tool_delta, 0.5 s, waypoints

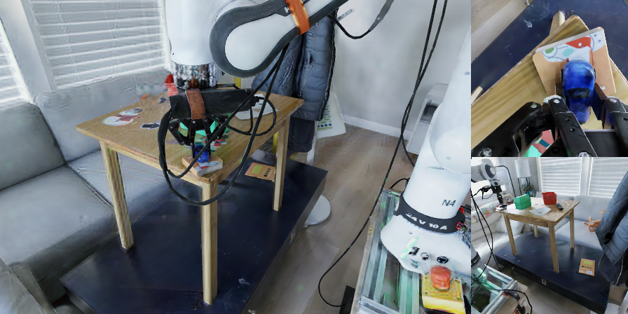R -79 330 565, -1 100 10, -96 2 -29, 31. Camera 361, 0 52 85, 100 -1 0

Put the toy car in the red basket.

R500499503498499500469
